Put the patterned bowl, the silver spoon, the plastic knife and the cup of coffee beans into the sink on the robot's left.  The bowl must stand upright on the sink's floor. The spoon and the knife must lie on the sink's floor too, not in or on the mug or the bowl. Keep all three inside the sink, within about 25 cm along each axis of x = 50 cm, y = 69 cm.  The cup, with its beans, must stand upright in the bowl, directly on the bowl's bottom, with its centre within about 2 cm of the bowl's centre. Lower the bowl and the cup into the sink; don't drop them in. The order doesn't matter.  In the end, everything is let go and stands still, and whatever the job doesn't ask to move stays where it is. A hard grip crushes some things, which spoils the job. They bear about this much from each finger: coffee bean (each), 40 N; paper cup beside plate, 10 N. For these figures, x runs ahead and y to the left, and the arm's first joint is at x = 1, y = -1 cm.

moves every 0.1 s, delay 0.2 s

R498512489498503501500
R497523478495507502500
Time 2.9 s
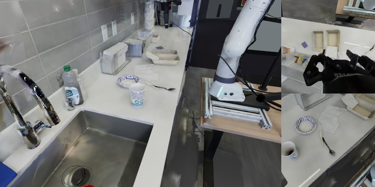C535 R553573569516598514486516402089e635494486

R489541460491512504500
R481553446489517507500
R470558439488519509500
R463559437487520509500
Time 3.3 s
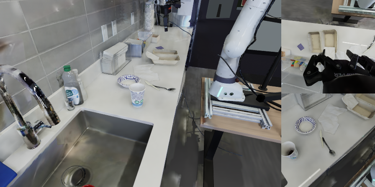C535 R551582560515599505477509403089e635494486

R456556438487521510500
R452553440488521510500
R449552442488521510500
R449552442489521510500
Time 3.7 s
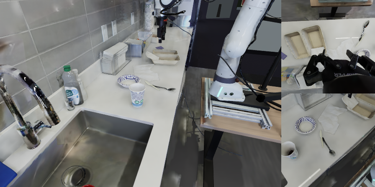C535 R539599541505599490459493409089e631494486

R448550442489521511500
R447549441489521511500
R446543440490521512500
R446539440491521512500
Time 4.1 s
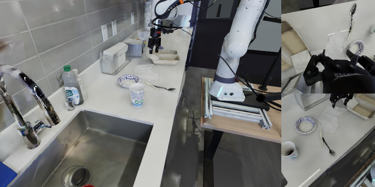C535 R525612525493598479445479419089e624495488

R449531445492519511500
R454525449493517510500
R462517461495514508500
R469512470496511507500
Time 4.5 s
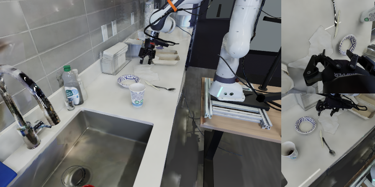C535 R507624504475593472434462435089e614497487

R480506484498508505500
R487502494499505503500
R492499501500503502500
R493498503
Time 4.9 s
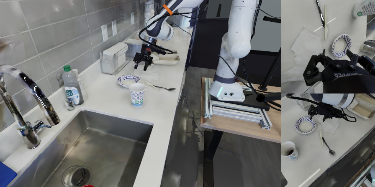C535 R501628496468590472431457442089e609499486

R494498502
R494498502
R495498501
R496499501
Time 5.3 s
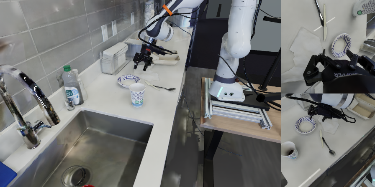C535 R500628497467590472430457443089e609499486

R497500500
R498501500
hold
hold
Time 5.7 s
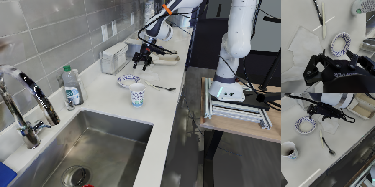C535 R499627497466590472430456443089e609499486

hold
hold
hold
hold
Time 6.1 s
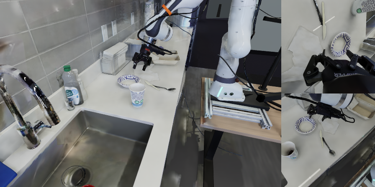C535 R499627497466590472430456443089e608499486

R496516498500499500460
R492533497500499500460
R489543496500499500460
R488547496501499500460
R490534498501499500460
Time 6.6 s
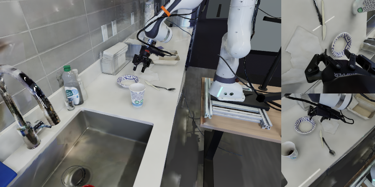C535 R498633496466590472430456444067e604501486

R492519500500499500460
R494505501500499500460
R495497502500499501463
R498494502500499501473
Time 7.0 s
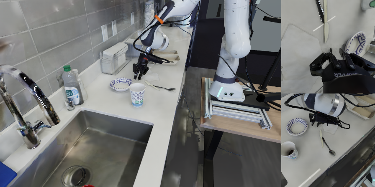C535 R496642495467590472430457443027e597504488

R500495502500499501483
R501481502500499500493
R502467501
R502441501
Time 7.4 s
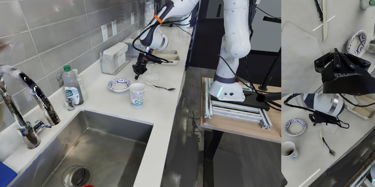C535 R495641495466590472430456443000e597504487

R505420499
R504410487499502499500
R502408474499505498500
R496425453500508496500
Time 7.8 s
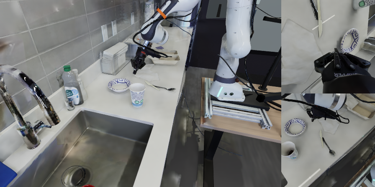C535 R491625496465590474431456443000e605501486

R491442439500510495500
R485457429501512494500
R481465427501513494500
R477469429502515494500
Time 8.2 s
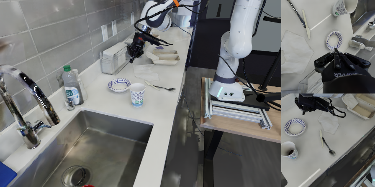C535 R486603479463590477426456449000e615497482

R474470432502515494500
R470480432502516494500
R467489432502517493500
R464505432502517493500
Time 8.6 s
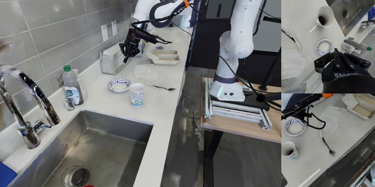C535 R478593455463591482419459459000e613497478

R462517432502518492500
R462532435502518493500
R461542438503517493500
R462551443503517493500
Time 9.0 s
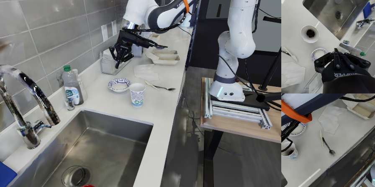C535 R470594431464593488411462473000e601502473

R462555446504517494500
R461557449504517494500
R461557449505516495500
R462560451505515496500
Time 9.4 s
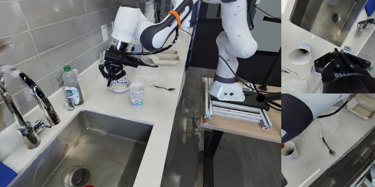C535 R462610411469595492406468486000e586514464

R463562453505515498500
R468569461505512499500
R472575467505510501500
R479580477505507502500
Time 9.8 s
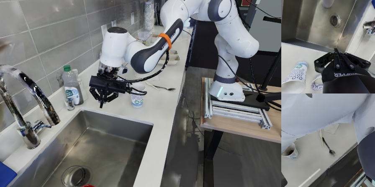C535 R455629394472596495404472498000e574532453

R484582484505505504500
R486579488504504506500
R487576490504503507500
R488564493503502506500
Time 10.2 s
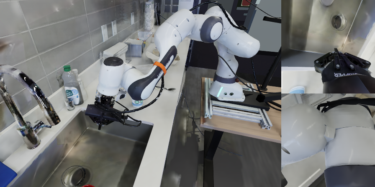C535 R453654386472596498404472502000e568550445

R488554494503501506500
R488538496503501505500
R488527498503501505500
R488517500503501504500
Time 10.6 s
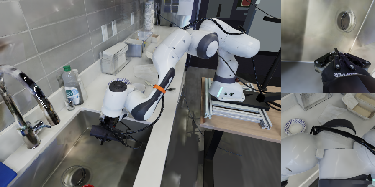C535 R454674382470595499405470503000e566564441

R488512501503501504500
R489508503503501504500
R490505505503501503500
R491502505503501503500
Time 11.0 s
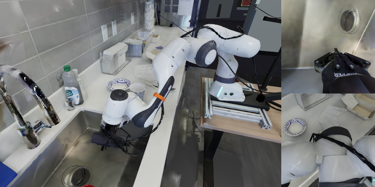C535 R453680381469595499405469503000e566571439

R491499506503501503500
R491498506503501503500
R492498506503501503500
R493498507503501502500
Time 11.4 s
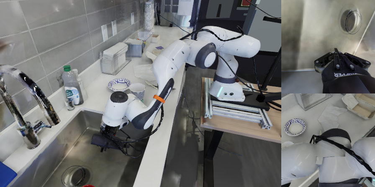C535 R453681380468595498405468503000e566573439

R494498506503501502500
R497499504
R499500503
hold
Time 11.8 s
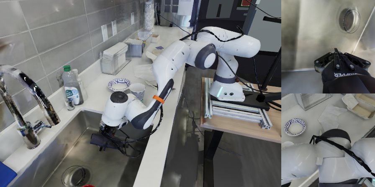C535 R451680382466594500406466503000e566574439

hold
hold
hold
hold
